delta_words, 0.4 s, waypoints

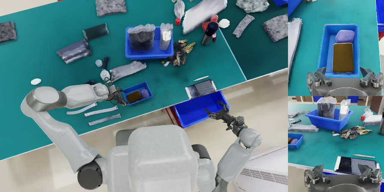R 408 1131 288, -42 56 71, 87 1 50, 89. L -134 1230 371, 45 87 20, 41 -1 -91, 89. Camera 1326, -1 96 29, 100 1 0

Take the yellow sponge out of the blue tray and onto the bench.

L right 5 down 4 away 2 tipaway 0
